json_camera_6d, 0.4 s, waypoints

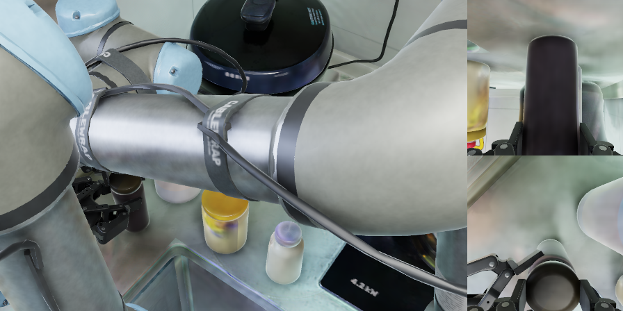R -179 33 870, 0 67 75, 98 -16 14, 52. L -182 65 900, 69 -28 67, -69 -53 49, 53. Camera 799, 0 -67 -74
{"right": {"position": [-0.179, 0.033, 0.870], "rotation": [-0.209, -0.729, 0.652, 0.978, -0.159, 0.136], "gripper": 0.052}, "left": {"position": [-0.182, 0.065, 0.900], "rotation": [-0.221, 0.801, 0.556, -0.691, -0.531, 0.490], "gripper": 0.053}}

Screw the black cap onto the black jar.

{"right": {"position": [-0.179, 0.039, 0.872], "rotation": [0.122, -0.735, 0.667, 0.993, 0.087, -0.085], "gripper": 0.012}, "left": {"position": [-0.182, 0.065, 0.900], "rotation": [-0.214, 0.808, 0.549, -0.698, -0.520, 0.492], "gripper": 0.013}}
